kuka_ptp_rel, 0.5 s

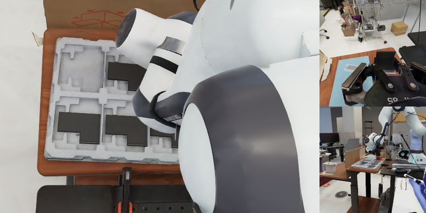R joints 11 28 -7 -126 -60 112 -26, 468 -161 111, -17 -85 -50, -98 21 -3, 44. Camera 148 200 851, 38 -19 -91, -9 -98 16

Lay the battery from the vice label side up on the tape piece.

PTP_REL {A1 -11.76, A2 -6.81, A3 0.02, A4 -2.18, A5 8.68, A6 18.12, A7 -13.71}
GRIP(3.5)
